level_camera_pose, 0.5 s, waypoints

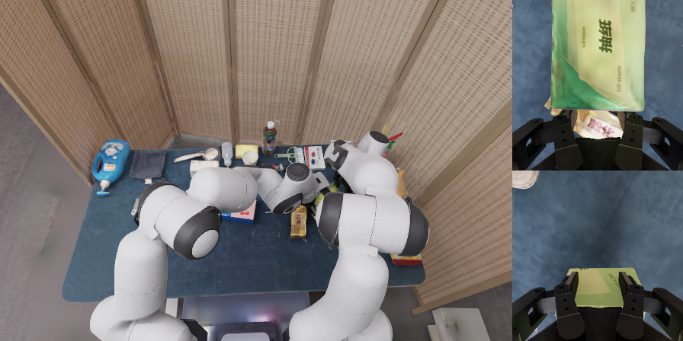R 367 1067 614, -16 98 -8, 43 -1 -91, 48. L 232 1068 551, 27 95 14, 42 1 -91, 48. Camera 1199, 2 83 56, 100 -2 0
R592767403484598492543499409048 L558767388527595514542501409048

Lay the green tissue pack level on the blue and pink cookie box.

R570765397483598493534499406048 L544765386531594511534500406048
